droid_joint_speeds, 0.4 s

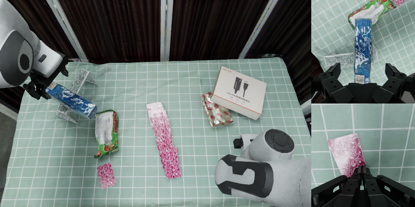R joints 7 6 -20 -166 1 164 -58, 286 -329 23, -16 0 -99, -2 -100 0, 1. L joints 8 3 -4 -122 0 124 78, 546 290 259, 0 -1 -100, -88 47 0, 85. Camera 209 -35 888, 39 1 -92, -1 -100 -2

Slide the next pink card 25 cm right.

[-0.01, -0.02, 0.00, 0.00, 0.00, -0.01, -0.01, 0.99, 0.00, 0.00, 0.00, -0.01, 0.00, 0.01, -0.02, 0.00]
